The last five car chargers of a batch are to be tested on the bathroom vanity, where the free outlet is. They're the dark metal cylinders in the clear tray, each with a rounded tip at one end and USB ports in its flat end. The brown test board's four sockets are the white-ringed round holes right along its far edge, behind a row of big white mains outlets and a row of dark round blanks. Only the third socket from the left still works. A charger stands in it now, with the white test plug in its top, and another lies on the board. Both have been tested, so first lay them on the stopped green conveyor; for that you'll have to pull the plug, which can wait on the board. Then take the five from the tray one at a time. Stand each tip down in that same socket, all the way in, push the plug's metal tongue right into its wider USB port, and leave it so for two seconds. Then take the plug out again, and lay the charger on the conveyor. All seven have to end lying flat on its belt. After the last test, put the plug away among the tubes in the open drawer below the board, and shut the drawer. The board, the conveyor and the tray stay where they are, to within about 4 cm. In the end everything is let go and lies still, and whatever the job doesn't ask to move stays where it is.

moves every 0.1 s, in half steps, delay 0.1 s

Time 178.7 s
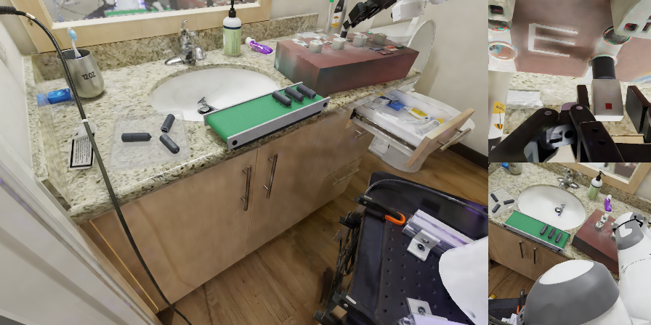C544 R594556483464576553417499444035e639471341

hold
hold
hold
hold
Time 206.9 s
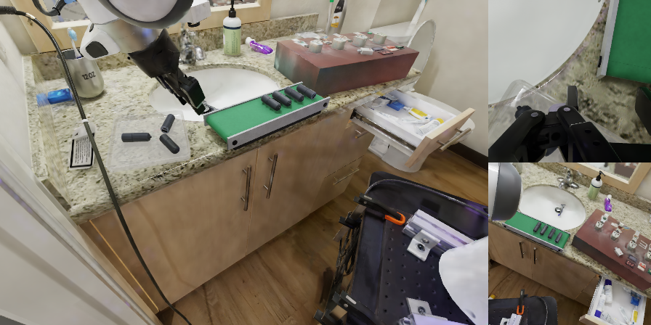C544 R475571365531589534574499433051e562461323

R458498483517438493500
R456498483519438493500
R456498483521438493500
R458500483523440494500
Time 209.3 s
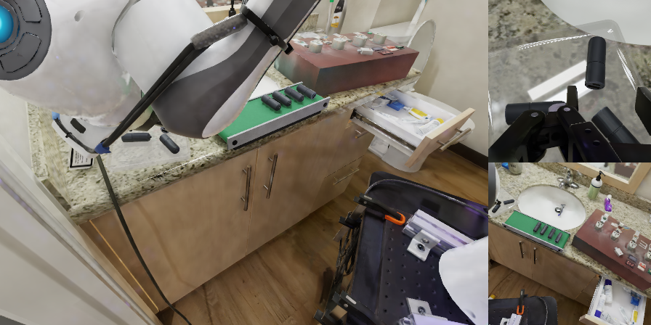C544 R459577358498571571600500503051e557460315

hold
hold
R498504502
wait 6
R493516515500500500478
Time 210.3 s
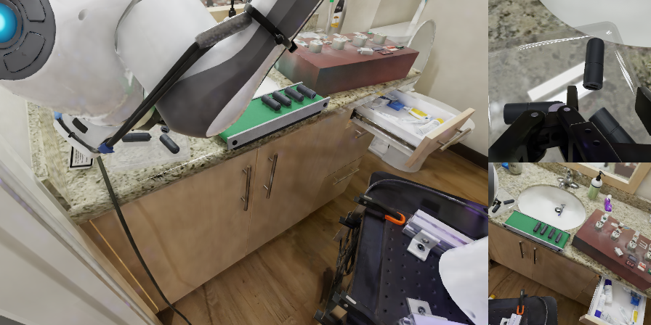C544 R459576358497571571600500504051e558460314

R492528525500500500477
R492530527498500500480
R490534527498500502489
R488532524
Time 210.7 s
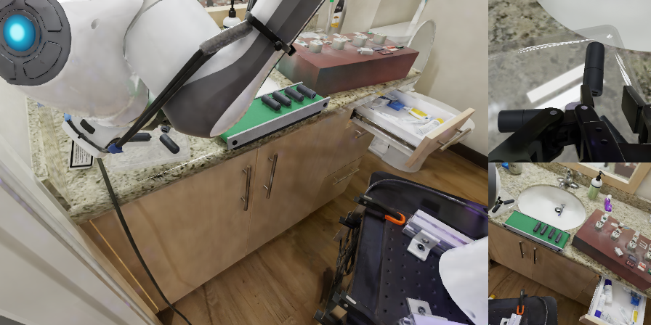C544 R460578361497570571600499505028e557461315

R488528524
R489522518
R487520516
R490520515
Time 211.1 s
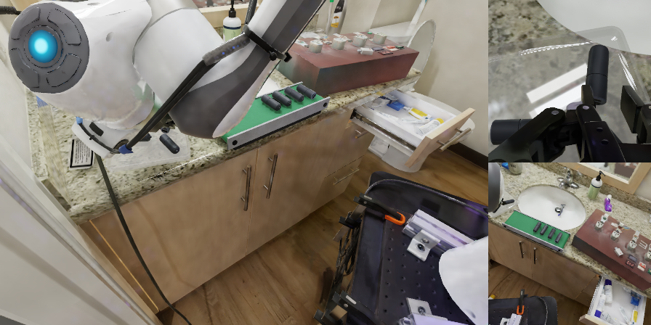C544 R459581364497570571600499506028e556463317

R490520515
R491522517
R491522517
R490518513
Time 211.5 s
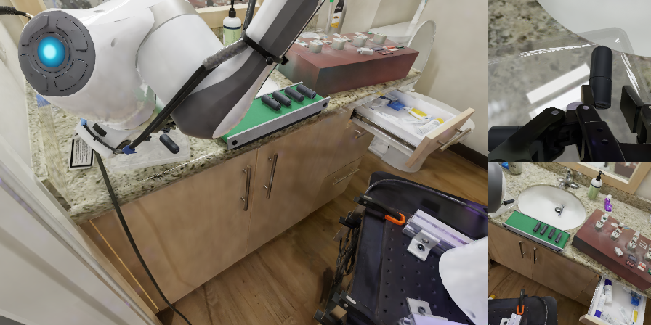C544 R459583366497570571600499506028e555464318

R491514509
R491510505
R491508503
R491508503
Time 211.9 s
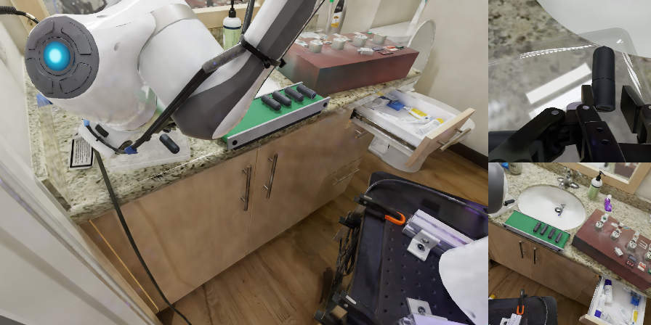C544 R459584367497570571600499506028e555465319

R493506503
R496506501
R498504500
hold
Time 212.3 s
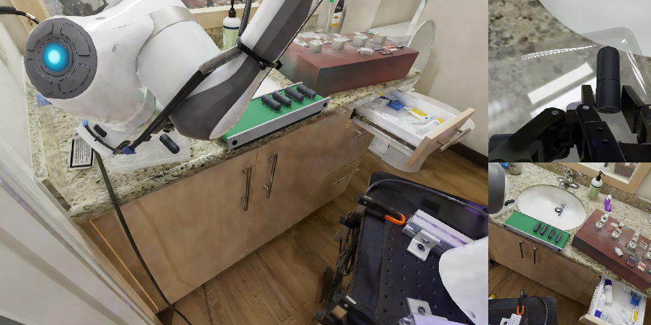C544 R458585367497571571600500505028e554466319

hold
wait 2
R504498501500496498500
R506496503500492498500
R506498501500492498472
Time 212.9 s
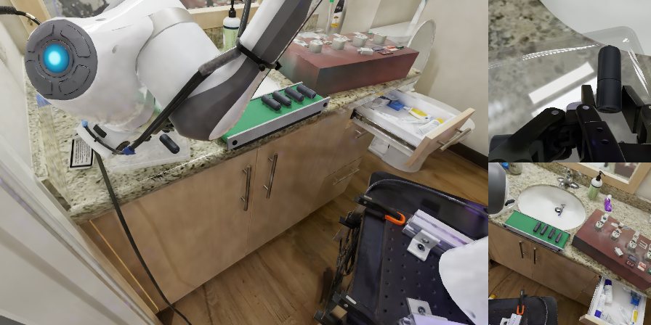C544 R458585367496571571600500505028e554466320

R508500499500494498472
R511500498498494498474
R511500496498496498477
R513500494499496496477
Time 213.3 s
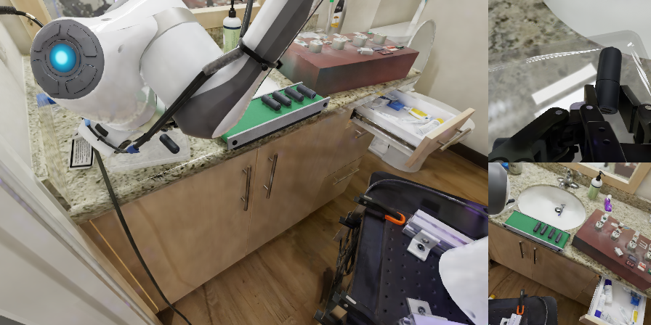C544 R457585368494570571600501507023e555466320

R513500494499496496477
R513500494
R511500496
R509500497
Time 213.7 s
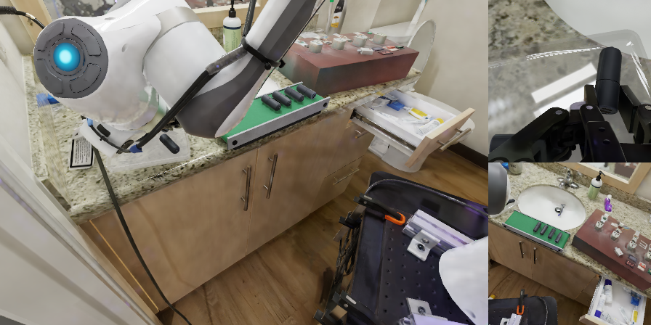C544 R458585367494571570600500509023e555465320

R506500499
R504480501500504502490
R504460503
R514440514502514512490
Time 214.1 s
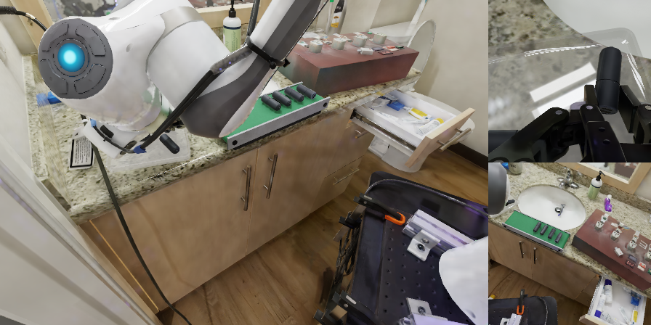C544 R459585367494571570600500509023e556464319

R524422524505522521490
R535414534507530532490
R545414538508536536490
R552422541510538540490
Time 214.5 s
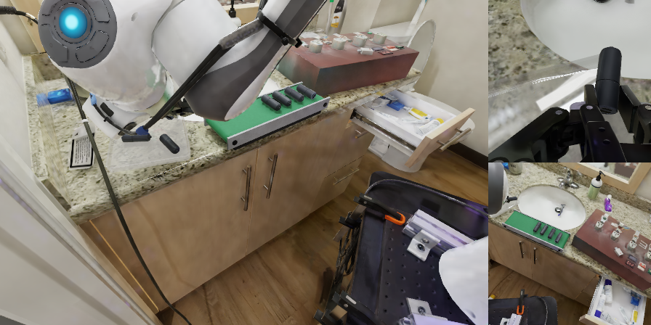C544 R462577371494569572600508500023e560460317

R558428544510538540490
R561436548510538540490
R562438553510538540490
R562442557511538542490
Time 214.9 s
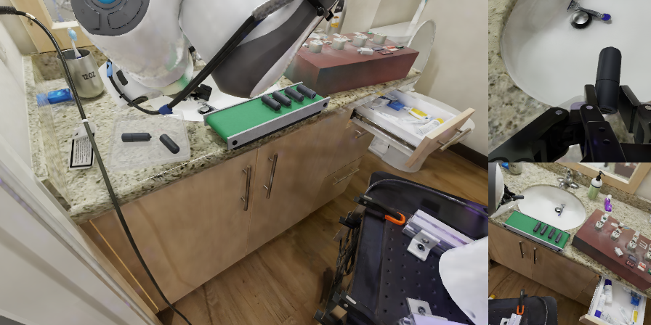C544 R471568377496566575595525482023e567453314

R559444558511538542490
R559446560511536542490
R557448560514536541490
R557448562514534541490
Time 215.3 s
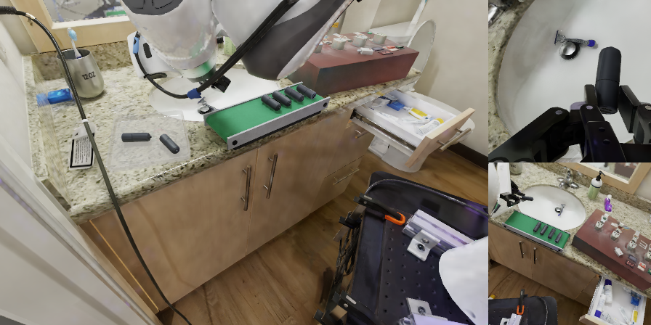C544 R482563386500563578584543466023e572449311

R555450560514534541490
R555452562513534543490
R557452562513534543490
R557454562513534543490
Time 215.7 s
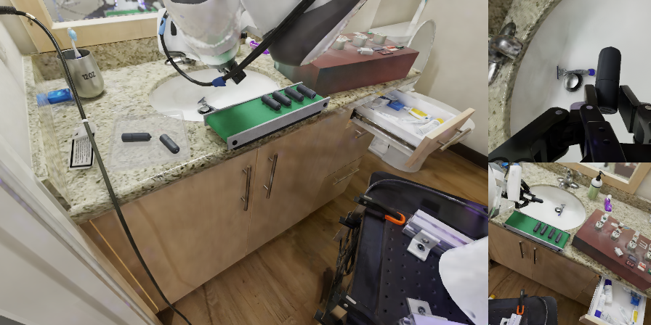C544 R492559395503560580567558454023e577447310

R557454562514536541490
R555454564514536541490
R553454563514534541490
R552456565516534541490
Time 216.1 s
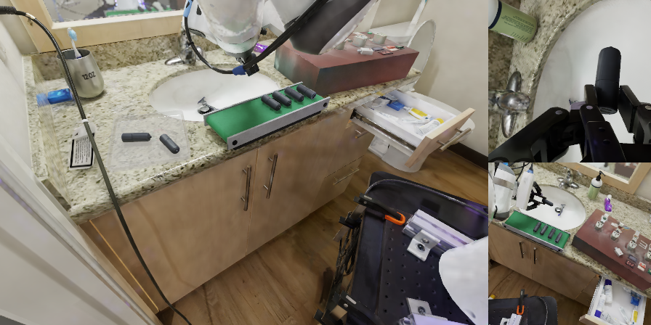C544 R503556403508558581546570446023e581445309

R554458566516534541490
R554460566516534541490
R554460566514534541490
R554460567514534541490
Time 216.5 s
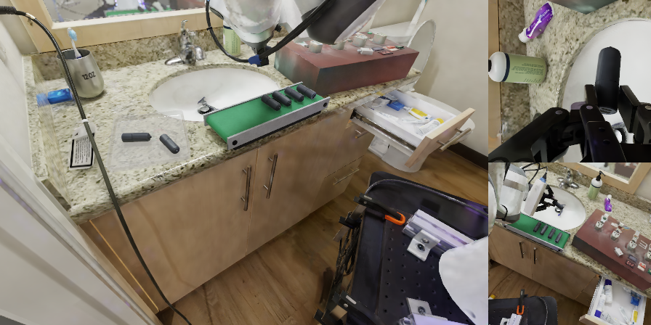C544 R513553412513556582522579443023e583444309

R554460567514534541490
R554460569516534539490
R553462571516534539490
R551462571516534539490
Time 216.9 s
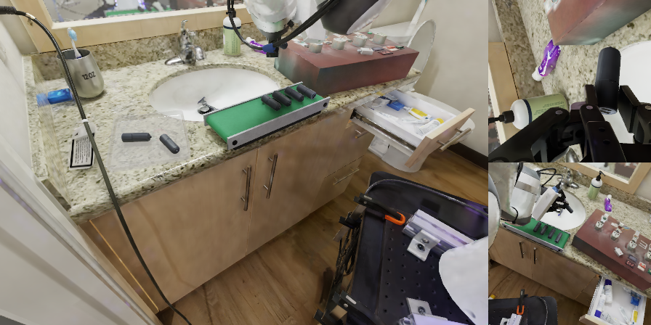C544 R524551420518555581497583444023e586444309

R549462575516534539490
R548462579516534539490
R548462581516534539490
R548464581516534539490
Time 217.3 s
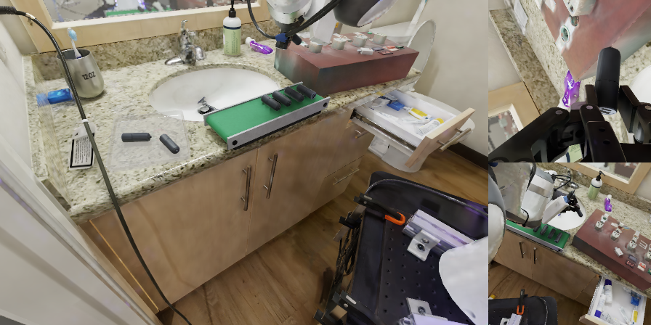C544 R535548428523555580472583451023e588443310

R548468581516534539490
R548472581514534539490
R547476583514534539490
R547480585512536538490
